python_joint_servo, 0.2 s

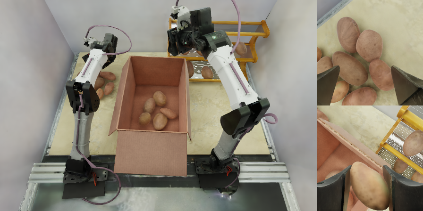R joints 18 102 116 -46 -12 -8, 452 -127 336, 72 44 -53, 53 -85 1, 51. L joints -14 146 144 -67 -49 -51, 552 281 117, 41 66 -62, 77 -62 -16, 87. Camera -122 -17 859, 48 -4 -88, -6 -100 1
right.servo_j([0.307, 1.778, 2.027, -0.810, -0.204, -0.133])
right.gripper.move(0.051)
left.servo_j([-0.245, 2.541, 2.517, -1.164, -0.848, -0.885])
left.gripper.move(0.087)

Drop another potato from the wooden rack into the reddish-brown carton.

right.servo_j([0.466, 1.678, 1.781, -0.755, -0.014, 0.012])
right.gripper.move(0.011)
left.servo_j([-0.226, 2.687, 2.535, -0.953, -0.958, -0.567])
left.gripper.move(0.088)
